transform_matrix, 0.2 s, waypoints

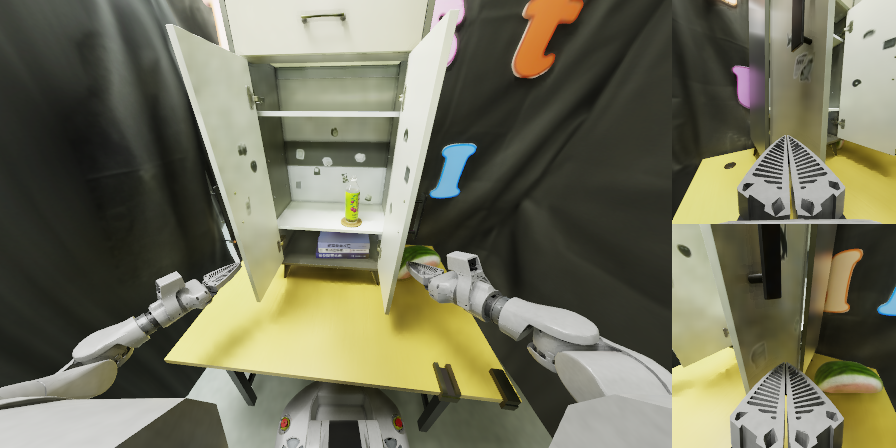R 343 -217 340, 87 37 -33, 39 -92 0, 0. L 394 378 292, 82 -57 2, -57 -82 3, 0. Base. Camera -115 24 765, 86 0 -50, 0 -100 0
right matrix: 0.308 0.389 0.868 0.343 0.129 -0.921 0.367 -0.217 0.943 -0.001 -0.334 0.340; gripper: 0.000
left matrix: -0.001 -0.574 0.819 0.394 0.035 -0.818 -0.574 0.378 0.999 0.027 0.021 0.292; gripper: 0.000
base: 0.000 0.000 0.000

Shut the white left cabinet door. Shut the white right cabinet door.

right matrix: 0.307 0.390 0.868 0.343 0.129 -0.921 0.368 -0.217 0.943 -0.001 -0.333 0.340
left matrix: -0.004 -0.580 0.815 0.397 0.029 -0.815 -0.579 0.375 1.000 0.021 0.020 0.294
base: 0.000 0.000 0.001
